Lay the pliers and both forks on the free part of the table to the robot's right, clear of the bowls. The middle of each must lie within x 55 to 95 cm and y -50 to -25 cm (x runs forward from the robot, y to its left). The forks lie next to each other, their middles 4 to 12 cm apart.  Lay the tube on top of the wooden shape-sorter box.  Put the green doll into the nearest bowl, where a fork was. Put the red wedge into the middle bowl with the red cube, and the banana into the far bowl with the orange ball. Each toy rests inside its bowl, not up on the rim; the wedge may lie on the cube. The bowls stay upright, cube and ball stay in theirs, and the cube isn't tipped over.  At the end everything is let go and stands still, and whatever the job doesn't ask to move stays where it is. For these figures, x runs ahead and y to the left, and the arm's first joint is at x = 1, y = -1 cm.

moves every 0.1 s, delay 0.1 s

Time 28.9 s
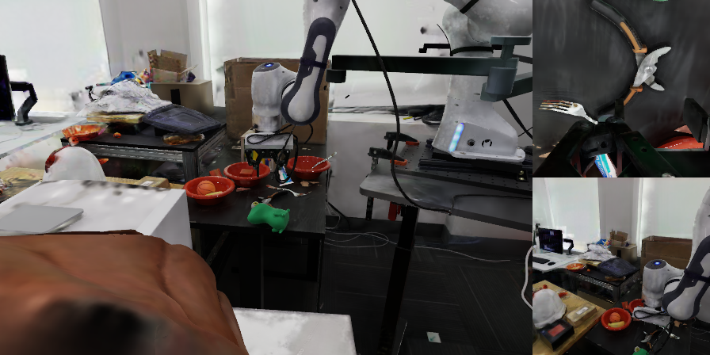C523 R502613515501598517400501505058e565456484

R494521495
R494522495
R492520494
R491517494
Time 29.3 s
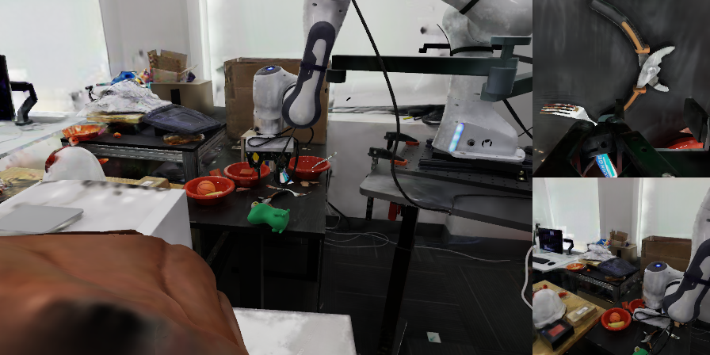C523 R503615516501598518400500506058e564458484

R490514493
R490513493
R490513493
R490513493
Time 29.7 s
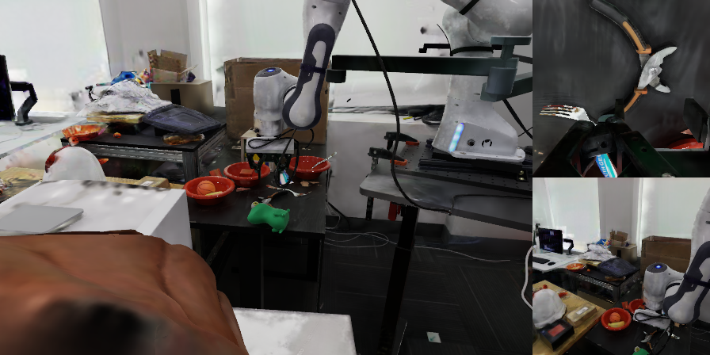C523 R503616516501598518400500506058e564459484

R491512493
R494510493
R496506496
R499502499
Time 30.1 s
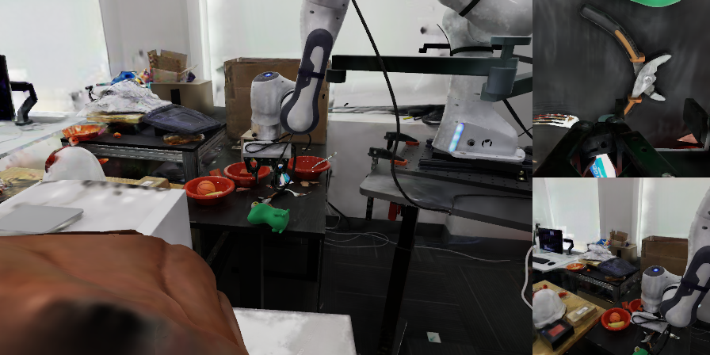C523 R501619514501598518400500506058e562461483

R500498501
R502496501
R502496501
R503496500
